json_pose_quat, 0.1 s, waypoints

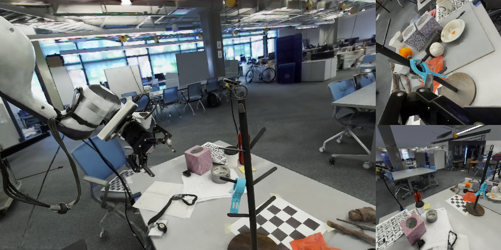R 482 30 353, 20 -83 -51, -79 16 -58, 87. Camera 319 -423 609, 47 82 -31, 83 -54 -16
{"arm": {"position": [0.482, 0.030, 0.353], "rotation": [0.142, 0.440, -0.750, 0.473], "gripper": 0.087}}

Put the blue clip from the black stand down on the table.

{"arm": {"position": [0.515, -0.010, 0.321], "rotation": [0.124, 0.583, -0.560, 0.575]}}
